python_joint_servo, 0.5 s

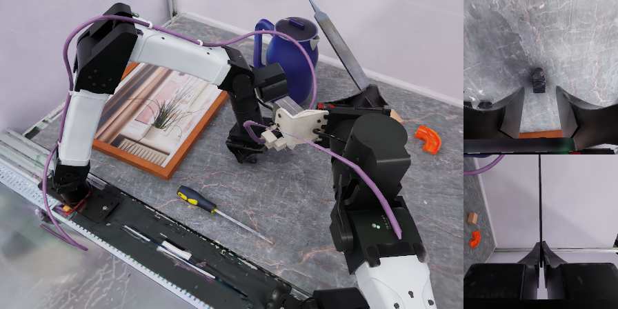R joints 34 35 38 -3 11 -90, 265 -202 341, 92 40 0, 0 0 100, 4. L joints -43 118 87 -47 14 45, 291 11 29, -2 -32 -95, -100 -1 3, 47. Camera -205 -227 716, 54 31 -78, 50 -87 0
right.servo_j([0.597, 0.603, 0.659, -0.059, 0.194, -1.569])
right.gripper.move(0.004)
left.servo_j([-0.748, 2.063, 1.516, -0.816, 0.240, 0.786])
left.gripper.move(0.047)

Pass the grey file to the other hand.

right.gripper.move(0.000)
left.servo_j([-0.676, 1.656, 1.204, -0.618, 0.366, 0.919])
left.gripper.move(0.058)
